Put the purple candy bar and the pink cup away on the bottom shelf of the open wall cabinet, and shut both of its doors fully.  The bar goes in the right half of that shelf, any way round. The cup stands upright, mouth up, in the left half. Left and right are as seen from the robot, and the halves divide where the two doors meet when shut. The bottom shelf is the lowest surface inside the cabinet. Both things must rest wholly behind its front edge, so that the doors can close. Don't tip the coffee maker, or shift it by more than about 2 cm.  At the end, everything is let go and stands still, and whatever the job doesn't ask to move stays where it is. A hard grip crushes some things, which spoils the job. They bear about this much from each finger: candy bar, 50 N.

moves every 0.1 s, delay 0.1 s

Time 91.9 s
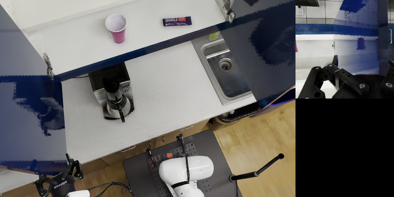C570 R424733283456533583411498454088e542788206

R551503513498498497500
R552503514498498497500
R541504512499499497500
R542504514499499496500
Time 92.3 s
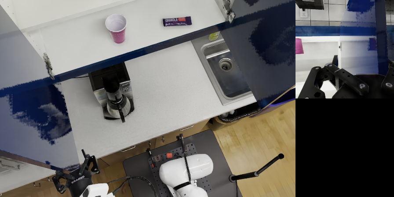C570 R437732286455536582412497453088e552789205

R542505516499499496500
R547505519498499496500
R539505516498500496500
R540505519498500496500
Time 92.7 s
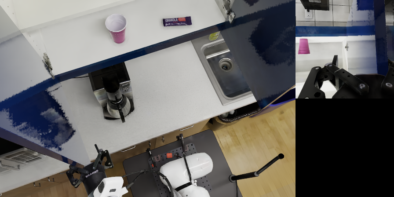C570 R450732291455537581412497453088e560791205

R540506521498500496500e528499505
R544507523497500495500e530499506
R536508519497499495500
R536508521497498495500
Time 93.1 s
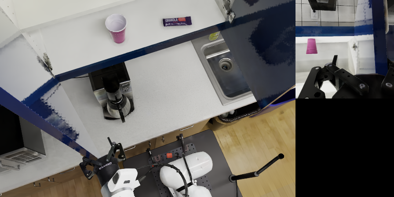C570 R459731297456538582411497454088e565791206

R536508523497499495500
R539507527497499495500
R532507522498500496500
R532508525498500496500
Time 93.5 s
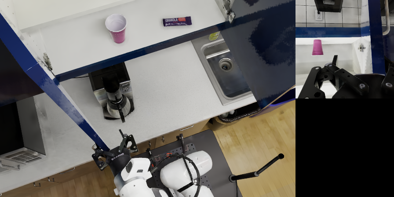C570 R470731305457541581411497454088e570791207

R532508527498500496500e519495508
R535507531498500496500e520493509
R528507526498499496500
R526507528498498496500
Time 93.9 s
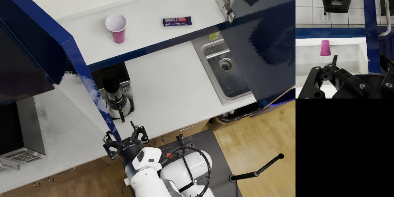C570 R480732313460542581410497457088e573791208

R524506532498498496500
R525505537498499496500
R519505532498499496500
R519504535498499496500
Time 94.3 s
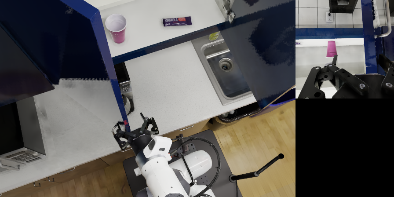C570 R488732321461544581409497458088e575790210

R518503539498499496500
R520503545498500496500
R515503539498500496500
R515503542498501496500
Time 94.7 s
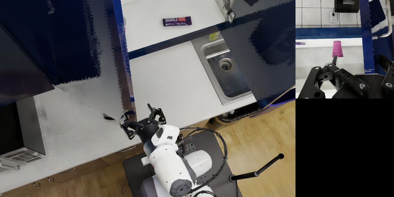C570 R494733331462545581409496459088e575787211

R514503545498501496500
R516503549498501495500
R512503542498501496500
R511503545498501496500
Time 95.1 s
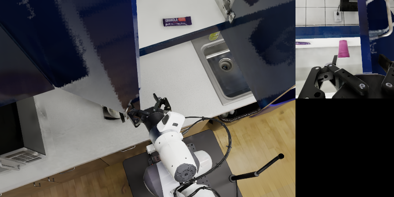C570 R499733341465546581408496462088e574782213

R510503548498502496500
R510503553498502496500
R507503545498502496500
R506503548498502496500
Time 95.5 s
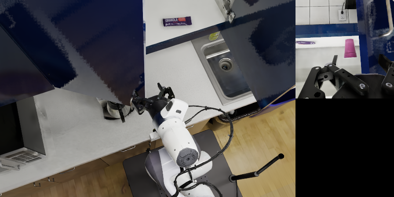C570 R502733351467546582407496464088e572777216

R504502550498502495500
R504501554498502495500
R502501546498502496500
R500501549498502496500
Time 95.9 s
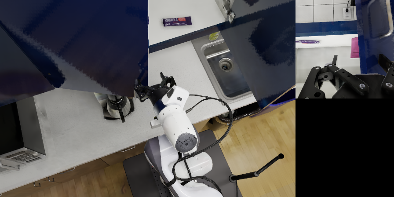C570 R505733364471547583405496469088e568769220

R499501552498502496500
R498501556498503496500
R497501548498502496500
R495501550498503496500
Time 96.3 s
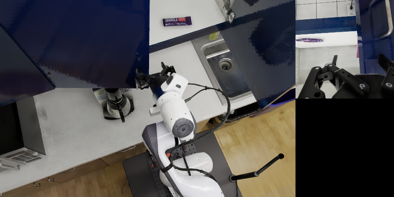C570 R506733376474547584404497472088e564762226

R493501552498503497500
R491501552498504497500
R489501553498504497500
R486502551498504497500
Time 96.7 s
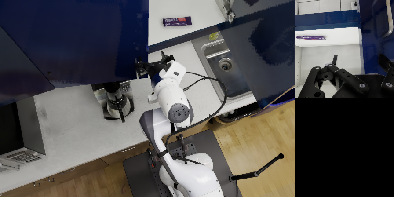C570 R506733386477548585403498475088e560756232

R486502541498503498500
R486502536498503498500
R486502530498502498500
R487502524
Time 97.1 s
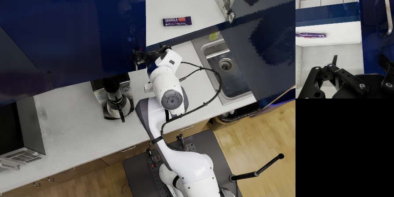C570 R504733396481549585402498479088e555750239

R487503521498501499500
R488503520499502499500
R489504517
R489504516
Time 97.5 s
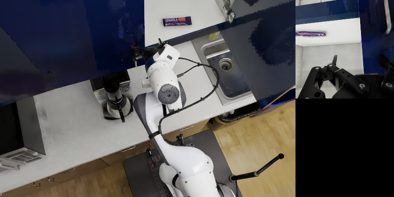C570 R503732400483549586402498481088e553748243

R489504516
R489504515
R489504515
R489505515498501498500
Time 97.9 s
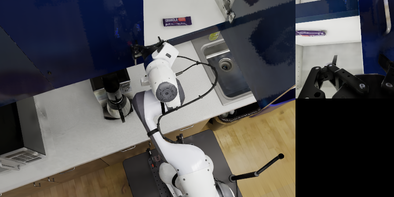C570 R503732402483549586402498482088e552748244

R489505514
R488505514
R489505513
R489505512
